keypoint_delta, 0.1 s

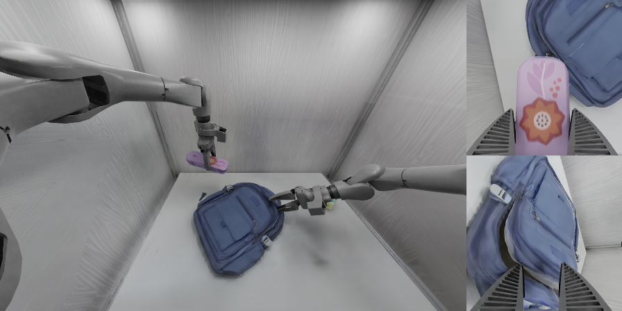R 207 565 412, -82 55 18, -47 -81 34, 56. L -118 412 560, 1 99 12, -18 12 -98, 89. Base. Camera 675, 0 55 83, 100 0 0

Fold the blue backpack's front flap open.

R492506502503503498499496501 L500500500501499506499500494 B500500500
